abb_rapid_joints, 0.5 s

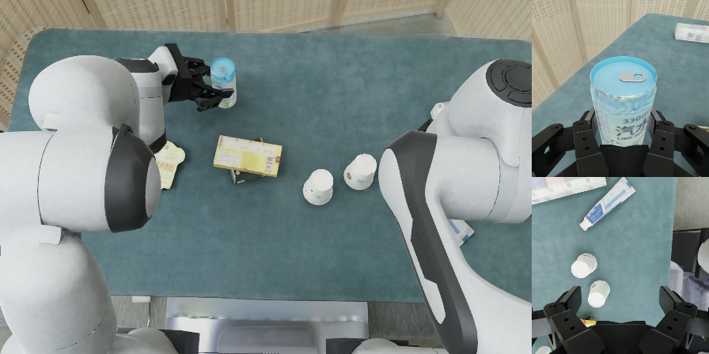R joints -1 -41 -1 -153 0 112 44, 329 -257 327, 0 1 -100, -100 1 0, 85. L joints -9 25 10 -123 -95 127 95, 616 122 131, 39 -75 -53, -89 -46 0, 51. Camera 51 -1 1100, 33 1 -94, 5 -100 1
T_ROB_R: MoveAbsJ [-0.8,-41.4,-1.0,-152.7,0.1,111.6,44.0], vmax, fine, tool0;
T_ROB_R: g_MoveTo 84.9;
T_ROB_L: MoveAbsJ [-9.2,25.1,10.4,-122.6,-95.4,127.0,95.2], vmax, fine, tool0;
T_ROB_L: g_MoveTo 51.5;

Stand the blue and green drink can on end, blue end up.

T_ROB_L: MoveAbsJ [-8.1,30.4,9.5,-119.6,-99.6,125.9,98.8], vmax, fine, tool0;
T_ROB_L: g_MoveTo 11.3;
